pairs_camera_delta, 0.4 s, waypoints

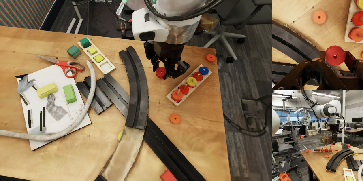R 78 -58 490, 0 43 90, 73 62 -30, 36. Camera 535, 0 -45 -89

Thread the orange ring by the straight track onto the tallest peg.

position x=+53 y=+6 z=-9 rotation rx=-2.0 ry=+1.0 rz=+3.0 grip=-36
